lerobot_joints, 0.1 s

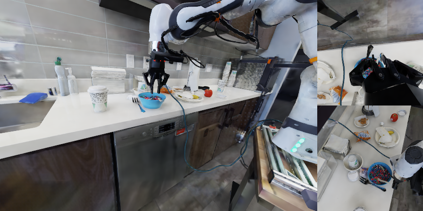R joints 7 28 25 -93 -13 119 61, 597 321 126, -1 1 -100, 44 90 0, 35. Camera 249 741 259, 57 -74 -36, -77 -63 8
{"j1.pos": 7.4, "j2.pos": 28.0, "j3.pos": 24.7, "j4.pos": -92.7, "j5.pos": -12.6, "j6.pos": 118.8, "j7.pos": 61.1, "grip.pos": 39}

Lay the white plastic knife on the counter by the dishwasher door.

{"j1.pos": 9.4, "j2.pos": 33.1, "j3.pos": 23.5, "j4.pos": -86.0, "j5.pos": -14.6, "j6.pos": 117.1, "j7.pos": 62.5, "grip.pos": 40}
